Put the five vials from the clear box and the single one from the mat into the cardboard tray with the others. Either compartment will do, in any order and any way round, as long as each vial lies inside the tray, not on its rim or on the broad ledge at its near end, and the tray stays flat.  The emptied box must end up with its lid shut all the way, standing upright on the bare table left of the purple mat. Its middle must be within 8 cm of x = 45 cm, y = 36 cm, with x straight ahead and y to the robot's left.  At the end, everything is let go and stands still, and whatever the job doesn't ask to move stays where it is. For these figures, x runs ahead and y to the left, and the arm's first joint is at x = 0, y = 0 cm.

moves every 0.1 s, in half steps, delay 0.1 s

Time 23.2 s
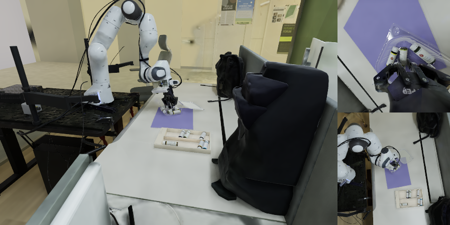C525 R506640568520597485424525560022e444484585

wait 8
R489478497
R479452497
R477428498501504502490
R474406503503504503490
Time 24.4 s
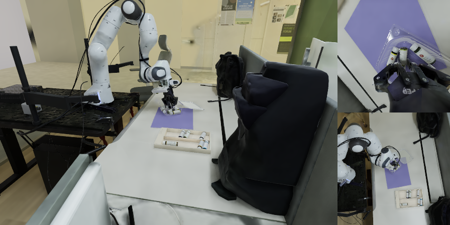C525 R506640567519597483424526560022e443483584

R475392507507504502490
R474386505509504502490
R476394486509504504490
R474406472509504504490
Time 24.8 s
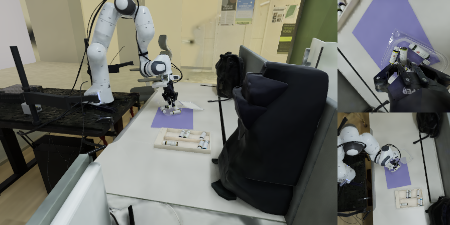C525 R506630567517597483427524564022e436476577

R477428450510504506490
R481448435510502506490
R484464422508502506490
R488474416507502504490
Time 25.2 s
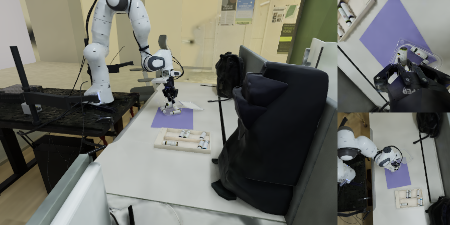C525 R505623559514598486429519568022e429470569

R493478417507502504490
R501478417507502502490
R507480417507502502490
R509482417507502504490
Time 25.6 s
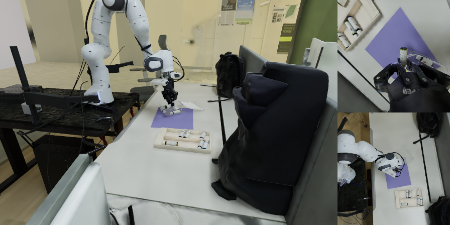C525 R504622545511599489432516572022e428470563

R511486416507502504490
R513488416507502504490
R515490415509502502490
R516490417509500502490
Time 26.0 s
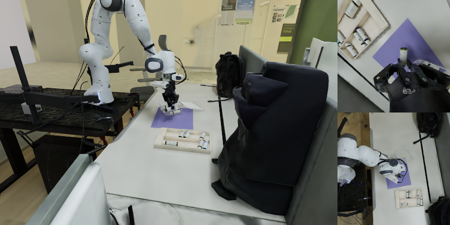C525 R505622531507599490435512575022e429472557

R516490417509500502490
R516490417509502504490
R516490417509502504490
R518490417509502502490
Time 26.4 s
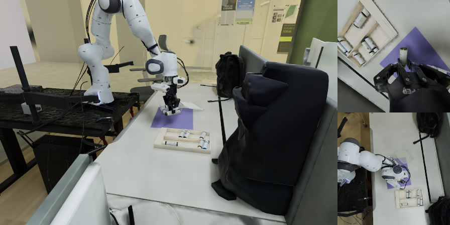C525 R506622518504600493437508577022e430474550

R520490416509502502490
R520490418509502502490
R522490418511502501490
R522490418511502501490
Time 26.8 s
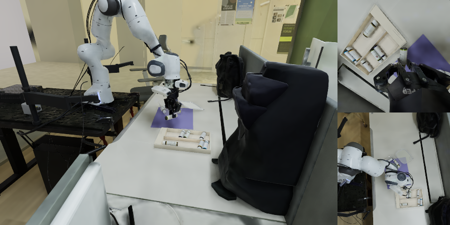C525 R507623504501600495440505580022e432477544

R522496418511502501490
R522502420511502501490
R521516439510500499490
R521528453510498497490
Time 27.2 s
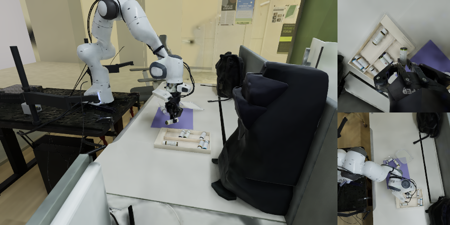C525 R509624491498600497444501583022e434482538

R518538475507496496490
R516540490507496494490
R515526496505494495490
R516516498504494493490
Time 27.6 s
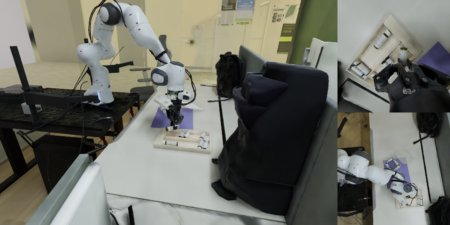C525 R509632487496600499445498583022e437488533

R514506496502494491490
R514500496502494491490
R512498497502496491490
R510498497502496491490
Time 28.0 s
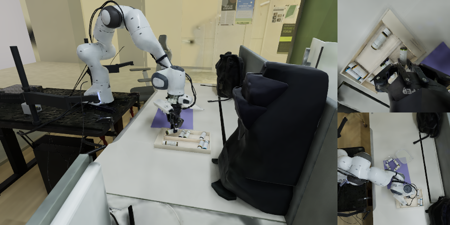C525 R509636487496600500444497583022e439491532

R510498497502496491490
R510498497502496491490
R508496498502496491490
R510496497500496492490
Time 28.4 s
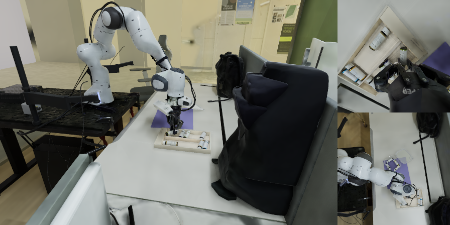C525 R509639488496600500444497583022e440493531

R509494496500496492490
R509490496500496494490
R509486496500496494490
R509486496500496494490
